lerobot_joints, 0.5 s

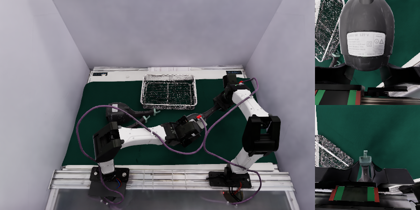R joints 3 98 75 -46 8 54, 377 -280 104, 37 -11 -92, -75 -62 -22, 36. L joints -70 102 73 -27 -25 -6, 206 -69 101, 57 -34 -75, -74 -61 -29, 73. Camera -172 13 964, 54 6 -84, 5 -100 -4
{"right_j1.pos": 3.2, "right_j2.pos": 97.5, "right_j3.pos": 74.9, "right_j4.pos": -45.7, "right_j5.pos": 7.6, "right_j6.pos": 54.3, "right_grip.pos": 42, "left_j1.pos": -70.1, "left_j2.pos": 102.3, "left_j3.pos": 73.2, "left_j4.pos": -26.6, "left_j5.pos": -25.0, "left_j6.pos": -6.5, "left_grip.pos": 85}

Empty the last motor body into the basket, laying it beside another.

{"right_j1.pos": 7.9, "right_j2.pos": 96.2, "right_j3.pos": 82.0, "right_j4.pos": -42.7, "right_j5.pos": 9.2, "right_j6.pos": 67.0, "right_grip.pos": 0, "left_j1.pos": -59.5, "left_j2.pos": 90.7, "left_j3.pos": 66.7, "left_j4.pos": -17.0, "left_j5.pos": -21.0, "left_j6.pos": 20.6, "left_grip.pos": 37}
